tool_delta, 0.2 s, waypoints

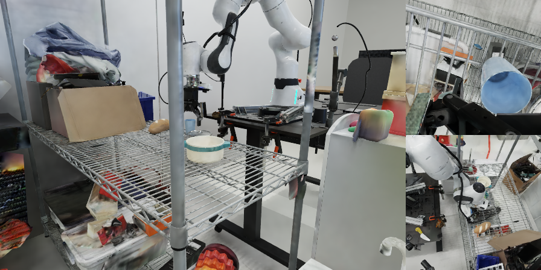R -57 250 1118, 0 100 0, 87 0 -50, 83. Camera 293, 0 25 97, 100 0 0

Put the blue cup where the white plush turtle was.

R500500500500500500461
